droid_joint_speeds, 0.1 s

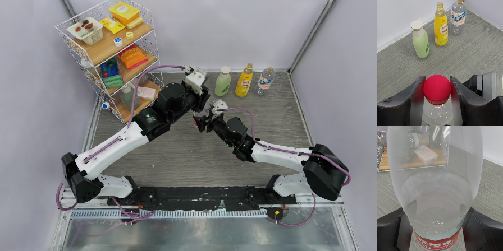R joints 50 76 36 39 13 -1, 293 -1 233, 79 62 -1, 62 -79 1, 54. L joints -52 75 76 -11 -12 0, 292 -7 376, 76 -63 -16, -64 -76 -3, 31. Camera -180 43 959, 50 1 -87, 0 -100 -1

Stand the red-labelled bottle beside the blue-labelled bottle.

[0.00, 0.01, -0.01, 0.03, -0.12, -0.05, 0.83, 0.05, 0.01, 0.08, -0.07, 0.22, 0.03, 1.00]
